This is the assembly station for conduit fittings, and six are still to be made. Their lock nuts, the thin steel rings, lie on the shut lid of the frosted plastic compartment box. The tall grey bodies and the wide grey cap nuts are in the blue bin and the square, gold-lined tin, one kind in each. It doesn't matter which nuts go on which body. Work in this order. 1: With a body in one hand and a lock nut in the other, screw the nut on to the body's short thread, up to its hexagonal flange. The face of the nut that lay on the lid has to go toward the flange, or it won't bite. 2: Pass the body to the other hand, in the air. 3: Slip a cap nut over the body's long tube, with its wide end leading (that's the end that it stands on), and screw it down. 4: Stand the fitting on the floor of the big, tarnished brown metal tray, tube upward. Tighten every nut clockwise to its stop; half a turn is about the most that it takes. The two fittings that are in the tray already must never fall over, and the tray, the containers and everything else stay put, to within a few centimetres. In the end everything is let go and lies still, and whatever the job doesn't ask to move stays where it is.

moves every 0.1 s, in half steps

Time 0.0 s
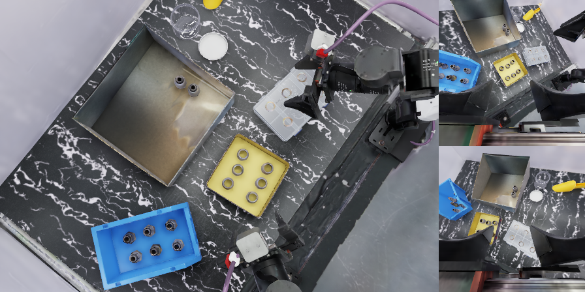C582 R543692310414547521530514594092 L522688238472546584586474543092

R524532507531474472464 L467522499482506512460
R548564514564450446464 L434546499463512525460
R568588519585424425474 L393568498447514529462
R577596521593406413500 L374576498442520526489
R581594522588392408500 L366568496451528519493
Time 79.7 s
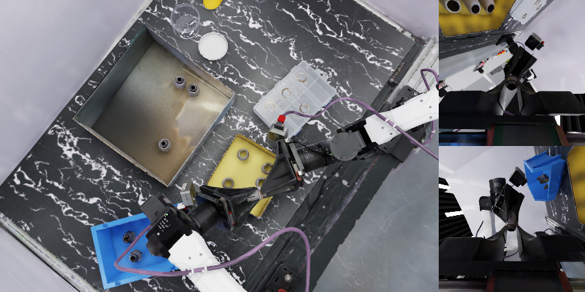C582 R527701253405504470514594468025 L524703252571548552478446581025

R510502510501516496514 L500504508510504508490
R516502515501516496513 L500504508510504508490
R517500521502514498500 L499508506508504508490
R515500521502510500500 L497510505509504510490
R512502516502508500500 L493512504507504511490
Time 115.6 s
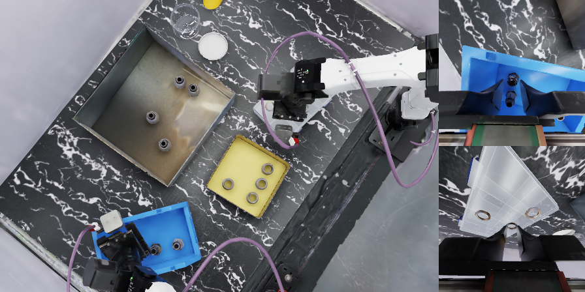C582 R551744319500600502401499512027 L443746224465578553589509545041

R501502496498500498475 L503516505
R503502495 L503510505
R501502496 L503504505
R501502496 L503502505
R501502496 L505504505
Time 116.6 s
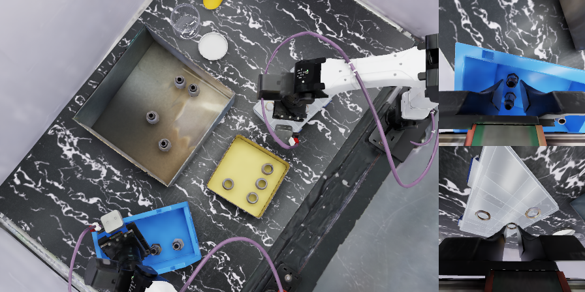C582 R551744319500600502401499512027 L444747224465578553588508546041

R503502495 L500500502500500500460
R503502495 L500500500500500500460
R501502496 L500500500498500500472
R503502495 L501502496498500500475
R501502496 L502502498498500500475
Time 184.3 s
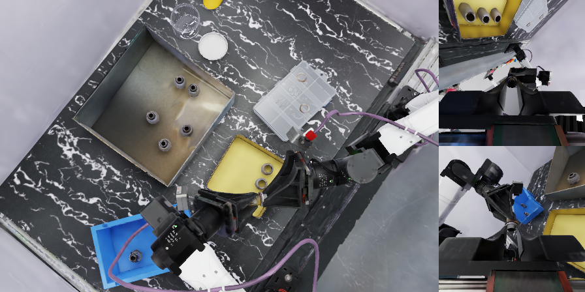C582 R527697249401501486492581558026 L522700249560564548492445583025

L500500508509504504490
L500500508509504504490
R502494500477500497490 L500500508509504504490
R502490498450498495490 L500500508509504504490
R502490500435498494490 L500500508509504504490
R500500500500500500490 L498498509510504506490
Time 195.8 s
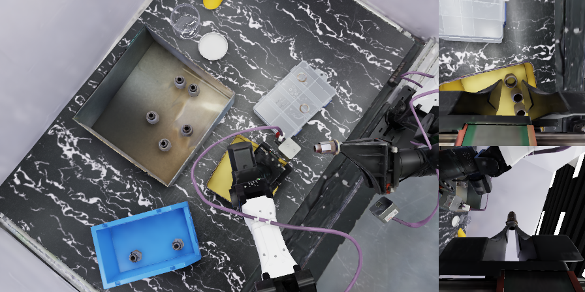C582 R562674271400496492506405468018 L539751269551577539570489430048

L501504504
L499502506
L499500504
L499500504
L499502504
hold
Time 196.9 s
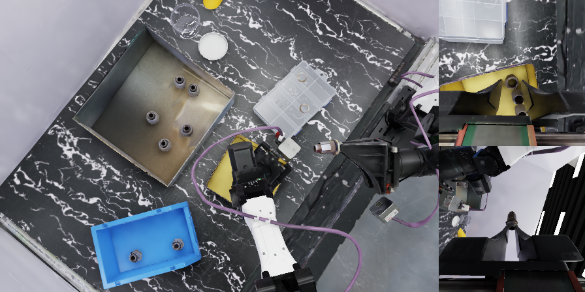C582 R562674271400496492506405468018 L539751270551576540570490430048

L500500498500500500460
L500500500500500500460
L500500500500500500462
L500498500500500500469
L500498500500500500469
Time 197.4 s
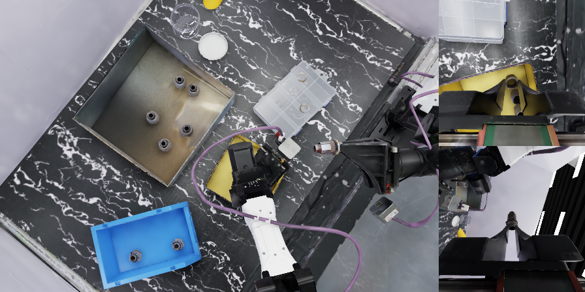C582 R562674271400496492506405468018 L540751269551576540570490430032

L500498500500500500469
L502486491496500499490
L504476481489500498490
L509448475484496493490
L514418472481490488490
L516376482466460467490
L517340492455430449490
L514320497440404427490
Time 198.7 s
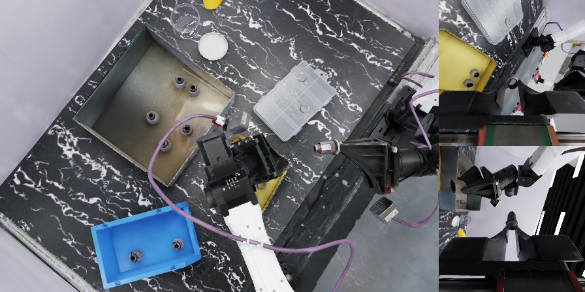C582 R562674271400496492506405468018 L539710270561565545567427515032

L501316494405404388490
L495326497405410388490
R497498497498498500490 L493348497418426402490
R494496493496496501490 L490362502431438415490
R480496492 L498406500461464447490
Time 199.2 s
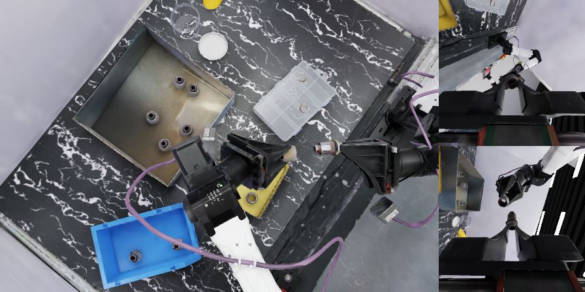C582 R562674271400496491507405469018 L537680272568552552497431572032

R467494489 L506444499484484473490
R462494494498500500490 L507472496497494486490
R466492495498502500490 L505478495501498494490
R478488495 L503478493503500495490
R489484496 L503480493505500495490
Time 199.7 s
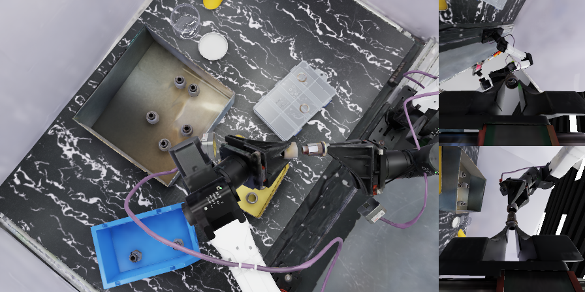C582 R556676271400498492504406467018 L537677273568551553489436576032

R495478497495498503490 L503480493505500495490
R495480497495498503490 L505480493505500495490
R496482499495500503490 L505482493505502497490
R496484499 L505484493
R498486500 L503486493
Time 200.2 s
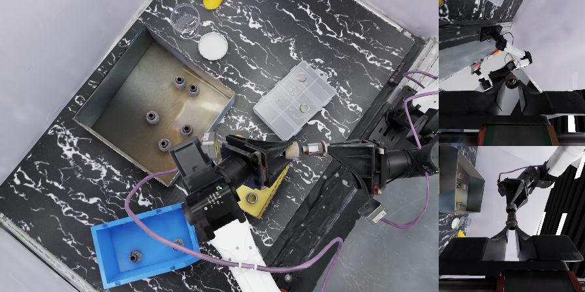C582 R556674270400497492505405469018 L538676273570548553487436576032

R498492498 L503488493
L501490496
L499492496
L500494498
L498496500
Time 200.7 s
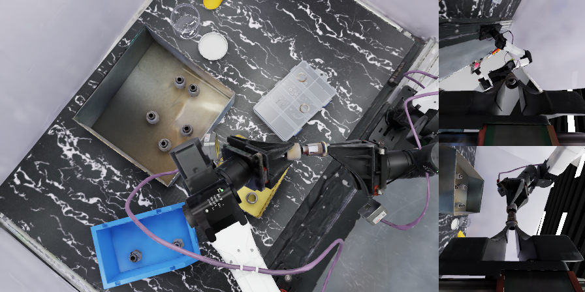C582 R556674270400496492506405469018 L538675272570548553487436576032

hold
hold
hold
hold
hold
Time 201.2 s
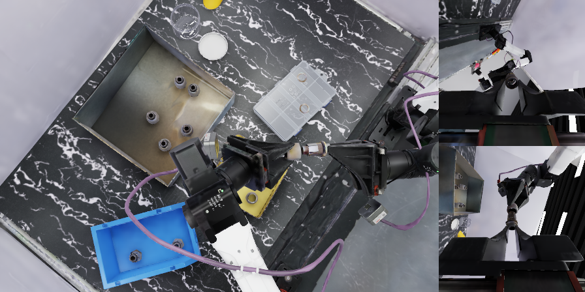C582 R556674270400496492506405470018 L538674272570548553488435575032

R500500502510498500490
R498498502519496502490
R500498502519494502490
R502500500516496500490
R501504496512496499490
R497510495512496497490
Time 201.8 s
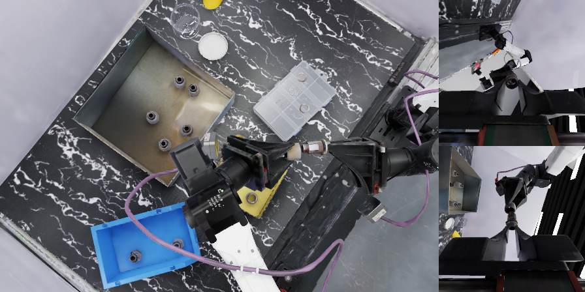C582 R555672271401495491508406466018 L538674272570548553488435575032

R497512495512498497490
R497512497510498498490
R499512496510498498490
R499512496510498498490
R499512496510498498490
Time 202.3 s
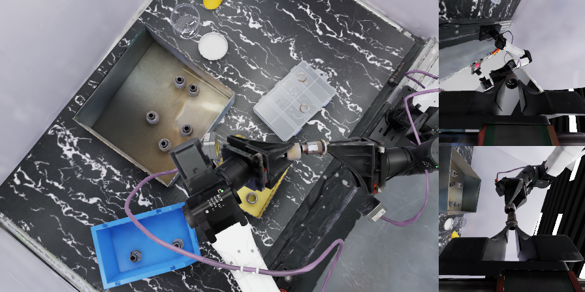C582 R555672271401495490508407465018 L538674272570548553488435575032

R499512496510498498490
R499512496507498496490
R500512498505500497490
R500512500
R500512500
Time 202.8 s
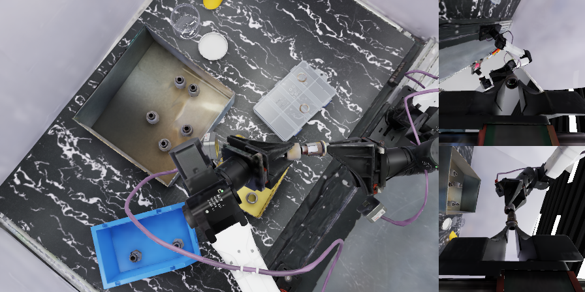C582 R555672270401495489508407463018 L538674272570548553488435575032

R500512500
R500510500
R500508500
R500506500
hold
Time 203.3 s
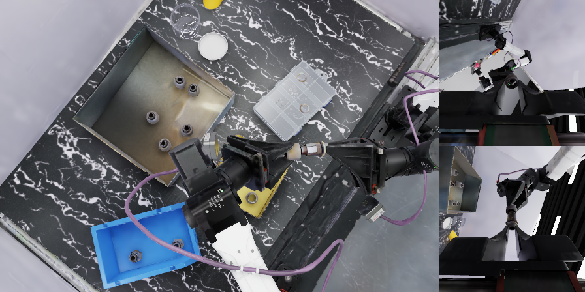C582 R555673270401496489507408462018 L538674272570548553488435575032

hold
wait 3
R495496497498498502490
R490496494498494502490
R484496493498494502490
R481492496497496505490
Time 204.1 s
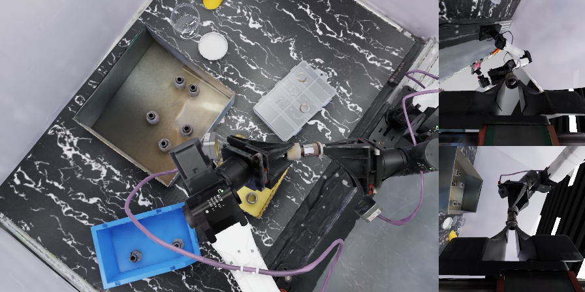C582 R554674270401498489507408461018 L538674272570548553488435575032

R476490493495496505490
R475484491495496505490
R473482492495496505490
R473480492495496505490 L504498499
R473480492491496504490 L508496500
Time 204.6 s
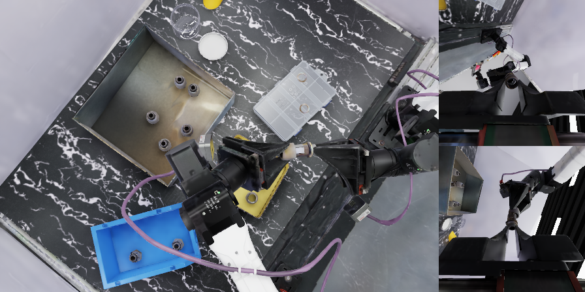C582 R549676270400498491506408460018 L535676272567550554488435575032

R473480492488494503490 L510494500
R473486488465492498490 L514492499501504494490
R471496488442492491490 L516492496501504494490
R479500488411494486490 L514492497501504494490
R485504489389494480490 L505492497501500494490
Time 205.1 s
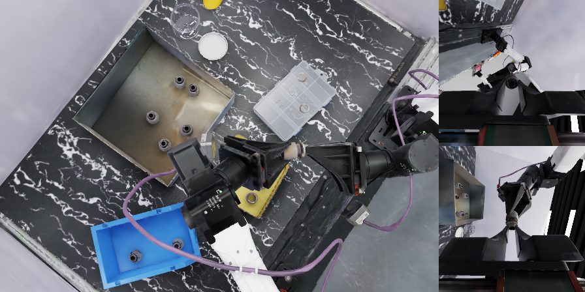C582 R546674270401496490506402479018 L536676272568550554489435575032

R491504490378494479490 L503494497
R495502487374492478490 L505494497
R497502486374492478490 L507494496
R496500484374490478490 L507494496
R499502486374488478490 L505496497
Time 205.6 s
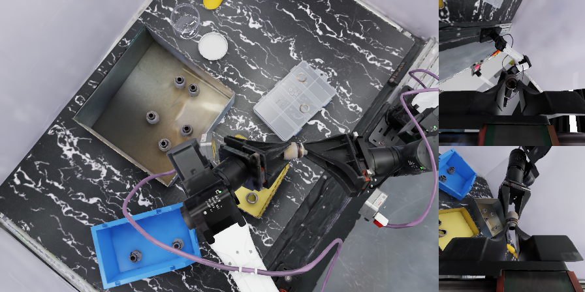C582 R545672270400497492498416555018 L537675272569549554488435575032

R500502484374486478490 L503498497
R503502485374484478490
R502500483373484476490
R503496485372484478490
R503494485372484478490
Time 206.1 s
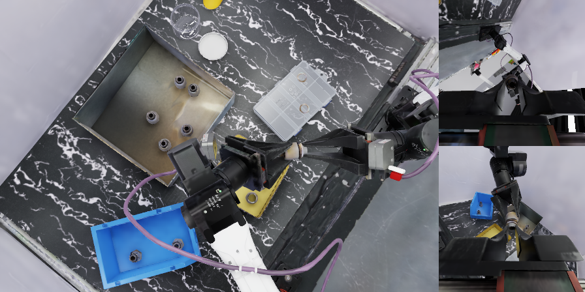C582 R545671271401498490491475596018 L537675272570548554487435575032

R503492485372484478490
R503490485372484480490
R503488485372484480490
R503486487371484482490
R502486489369484483490
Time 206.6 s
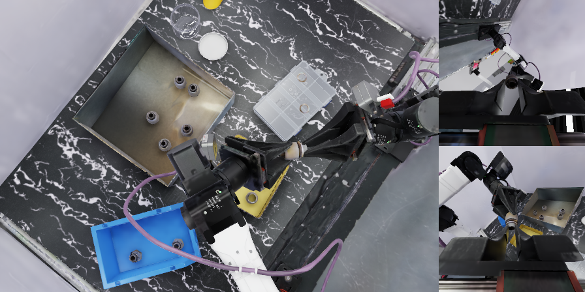C582 R544671272401499488489545589018 L537674272570547554485436575032

R502486491367486485490
R500500500500500500490 L500504500
R500500500500500500490 L498502502503502505490
R498498502515502503490 L497502503506502507490
R500494508 L497502503
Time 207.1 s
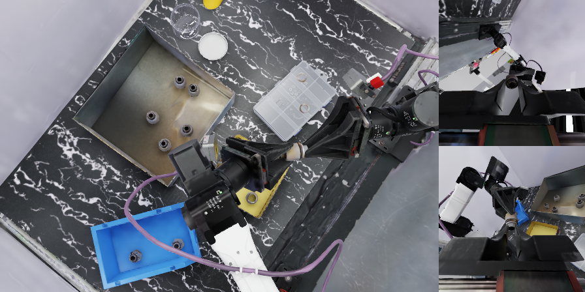C582 R545671272401499486489563577018 L538674272570547553486436576031

R499496504 L497502503
R498494500477498497490 L497502503
R499492496451496493490 L497502503
R500492498437496492490 L497502503
R500500500500500500490 L497502503
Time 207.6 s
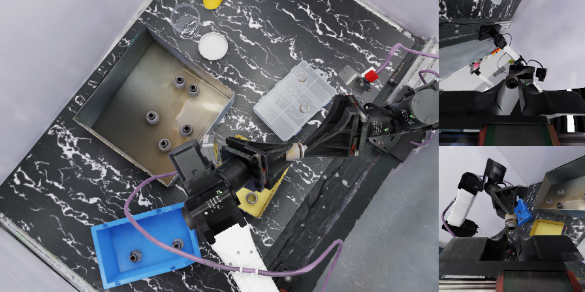C582 R545672272401500486491573568019 L537675272570548553486436575031

R500500500500500500490
R500498500509500502490
hold
hold
hold
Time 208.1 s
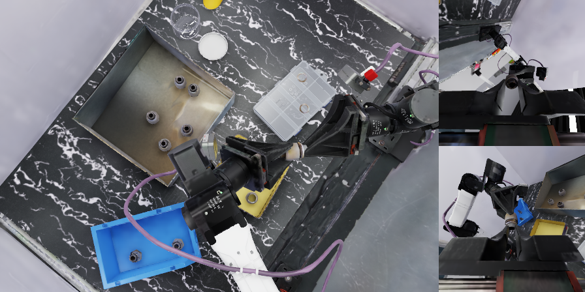C582 R544671272401500486490572568018 L537674272569548554488434574031

hold
hold
hold
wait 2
R507506505502502498519 L497504497
R516512507503504495519 L496504493495502497490
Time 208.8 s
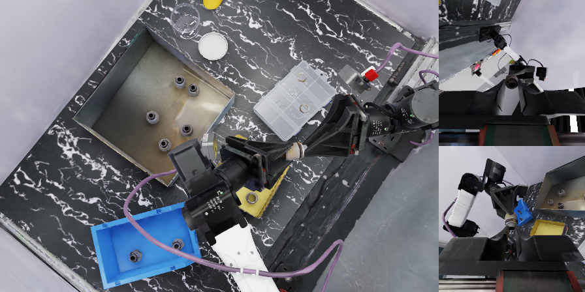C582 R544671272401500486490572569019 L537674272569548554488434574031

R533520511511502493518 L480508494499502504490
R552522511517500494500 L464514494502504510490
R550544523557496489520 L429550520513504538490
R541570534593492483520 L397584542523504565490
R527592545626482475515 L373612562528506588490
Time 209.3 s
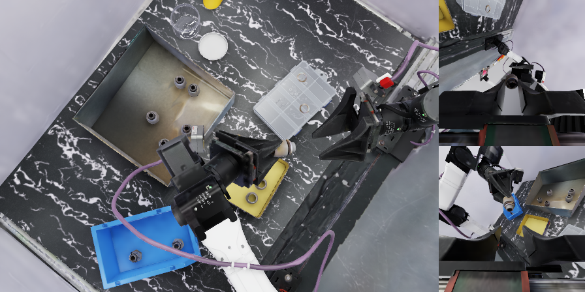C582 R552679275402511485493551585055 L530677275563554556502427568031

R520594553641474472500 L357624576532508603490
R521584557647460468500 L347626584530512612490
R519576557646450467500 L340624588527514617490
R521576557643436461500 L334622589520514616490
R523574554640426456500 L334620589517516617490
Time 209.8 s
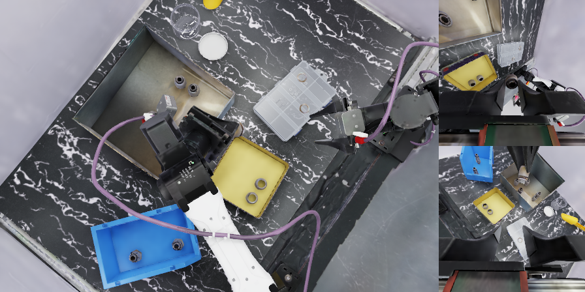C582 R555697286413547489473472592056 L508698289531572562550433554031

R525572554628414450500 L336616589512516614490
R526570551621406446500 L338610590507516613490
R530570549607398441500 L348604590502516608490
R531568546596392435500 L352600589499514605490
R532566542579388433500 L367596582499510593490
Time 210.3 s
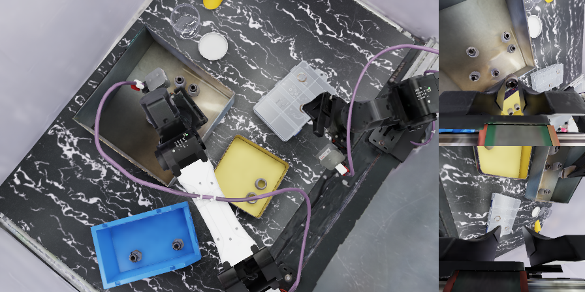C582 R559712296441581496424446537056 L487718302499579561583466545031

R532564540565386428500 L382594576500506580490
R533566536545388428500 L417594552502502553490
R532564532533392427500 L452602532503498530490
R525562527516408437500 L478602503497496513490
R516560523504424446500 L489598488493496506490
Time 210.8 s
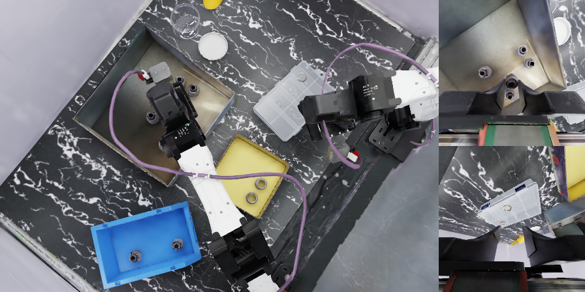C582 R563728306489599503407491465056 L477737310482577561591490541031

R505558513497456470500 L490570490493496506490
R497554505495484489500 L488546492495496507490
R505544495495496497500 L485530497498496509490
R517544494494502493500 L485526495498496509490
R517530494494502493500 L488528492497496507490
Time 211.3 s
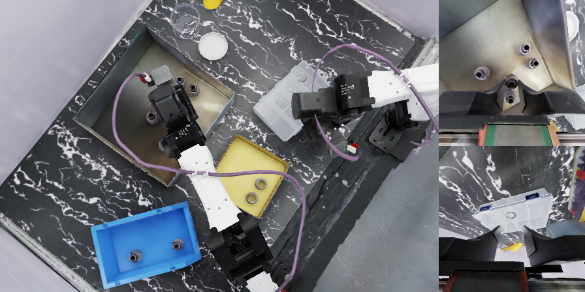C582 R563737308498600503411500454056 L477741310481577561591490541031

R513520493494502493500 L490528490495496505490
R511510493495504495500 L490524492495496505490
R511508493495504495500 L491514496
R513508493495504495500 L494508499
R513508493495504497500 L498506498
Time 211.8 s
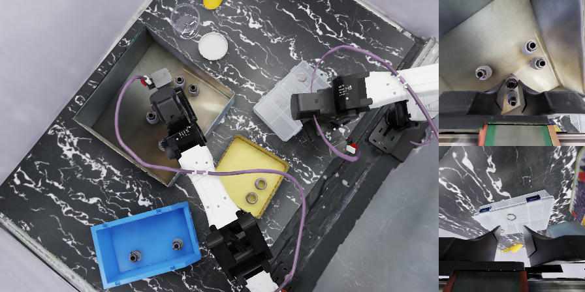C582 R563738308499600503411500454056 L476744308478578559590493542031

R511506493495504497500
R509506496
R505502497
R504500499
hold
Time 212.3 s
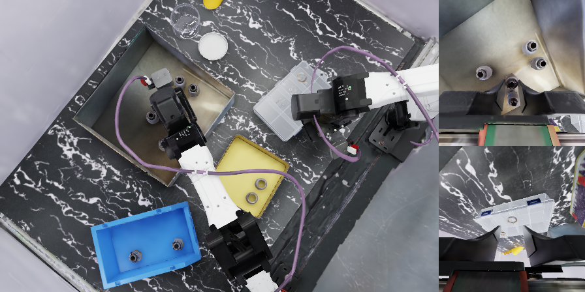C582 R564739307500600500411501455056 L475744308478578559590494542031

hold
hold
L500506502502502500490
L499514506
L501524504
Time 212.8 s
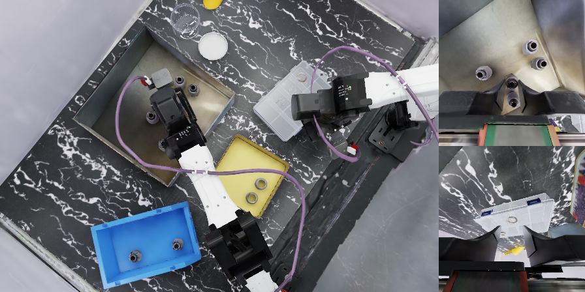C582 R564739307500600500411501455056 L475745308478578559590494542031

L500530502
L502528500
L503526497
L506528492497500497490
L509530488495500495490
